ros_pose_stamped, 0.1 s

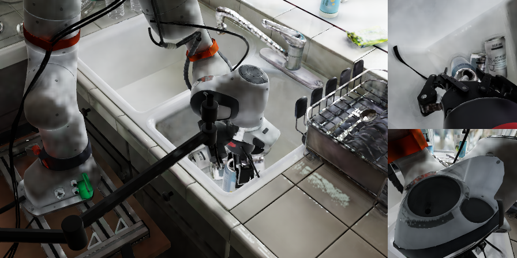R 351 -264 -115, -6 1 -100, 43 90 -2, 86. Camera -201 -838 832, 42 58 -70, 81 -58 0
pose: {position: {x: 0.3514, y: -0.2640, z: -0.1150}, orientation: {x: -0.219, y: -0.975, z: 0.004, w: 0.031}}
gripper: {position: 0.0858}

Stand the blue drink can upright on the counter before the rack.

pose: {position: {x: 0.3548, y: -0.2608, z: -0.1161}, orientation: {x: -0.215, y: -0.976, z: -0.004, w: 0.018}}
gripper: {position: 0.0861}
